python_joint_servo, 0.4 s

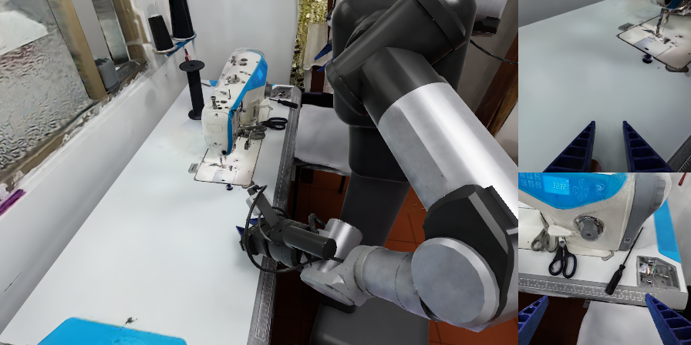R joints 55 -47 -45 -126 -110 47 -145, 237 -421 200, 74 30 -60, 38 -92 2, 103. L joints 42 54 -23 -119 51 -16 117, 217 244 49, 82 -36 -44, -41 -91 -1, 31. Camera -20 658 652, 31 -67 -67, -91 -41 -1
right.servo_j([0.957, -0.818, -0.779, -2.200, -1.912, 0.821, -2.528])
right.gripper.move(0.103)
left.servo_j([0.734, 0.939, -0.409, -2.077, 0.897, -0.280, 2.042])
left.gripper.move(0.031)

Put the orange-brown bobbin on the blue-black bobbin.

left.servo_j([0.763, 1.117, -0.478, -1.988, 0.863, -0.471, 1.904])
left.gripper.move(0.032)
